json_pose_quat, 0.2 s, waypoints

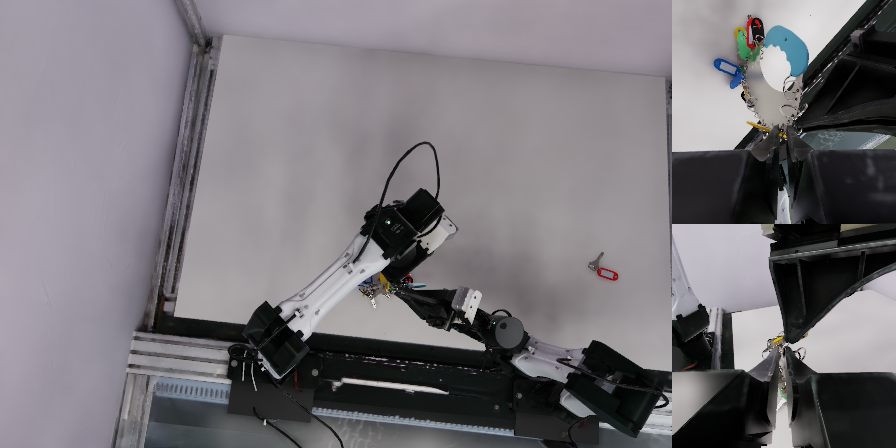R 169 58 196, 30 93 23, 95 -30 -2, 1. L 196 81 206, -9 -29 -95, -71 -65 27, 4. Camera 11 173 1369, 23 3 -97, 11 -99 0
{"right": {"position": [0.169, 0.058, 0.196], "rotation": [0.466, -0.506, -0.362, -0.630], "gripper": 0.001}, "left": {"position": [0.196, 0.081, 0.206], "rotation": [0.152, 0.909, -0.387, 0.016], "gripper": 0.004}}

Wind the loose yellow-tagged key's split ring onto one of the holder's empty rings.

{"right": {"rotation": [0.464, -0.506, -0.359, -0.632], "gripper": 0.000}, "left": {"position": [0.198, 0.083, 0.214], "rotation": [0.154, 0.909, -0.386, 0.017], "gripper": 0.000}}
